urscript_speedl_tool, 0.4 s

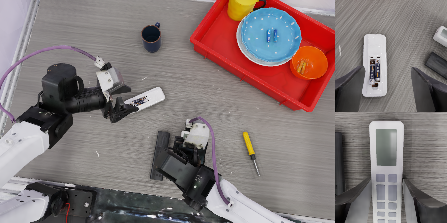R 57 734 31, 2 83 56, 99 6 -13, 38. L -100 630 180, 87 40 30, 38 -14 -91, 58. Camera 756, 0 98 22, 100 0 0

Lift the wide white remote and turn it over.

speedl(in_tool([0.014, 0.002, -0.020, 0.01, 0.01, -0.01]), a=5) # right
rq_move(64) # right
speedl(in_tool([-0.023, -0.016, -0.005, 0.02, -0.08, 0.16]), a=5) # left
rq_move(86) # left
